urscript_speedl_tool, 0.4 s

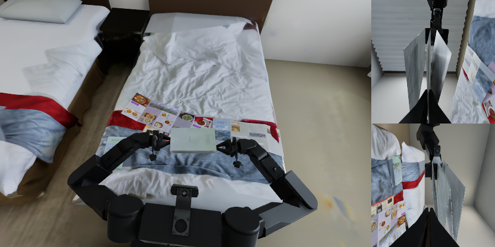R 178 875 462, -100 1 -3, -1 -100 -2, 2. L -45 857 488, 100 -1 1, 1 100 0, 1. Camera 1152, 2 82 57, 100 -3 0

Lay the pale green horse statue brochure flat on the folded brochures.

speedl(in_tool([-0.038, -0.098, -0.215, 0.22, -0.72, 0.07]), a=5) # right
rq_move(211) # right
speedl(in_tool([0.006, 0.049, -0.087, -0.02, -0.63, 0.00]), a=5) # left
rq_move(255) # left
